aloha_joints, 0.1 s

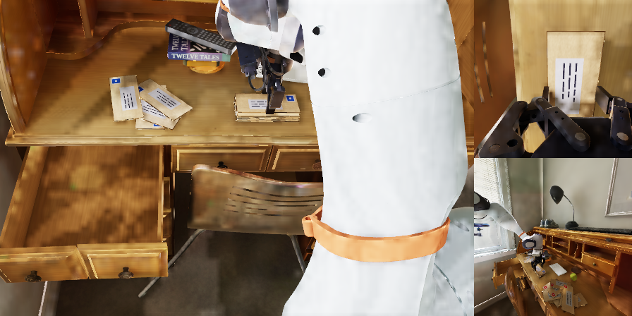R joints 11 41 -26 -109 27 142 70, 604 -158 37, -1 0 -100, 97 -22 -1, 69. Camera -70 233 713, 58 -29 -76, -32 -94 11
[0.184, 0.710, -0.451, -1.894, 0.465, 2.478, 1.224, 0.78]

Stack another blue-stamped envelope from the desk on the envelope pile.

[0.174, 0.723, -0.442, -1.887, 0.474, 2.486, 1.215, 0.46]
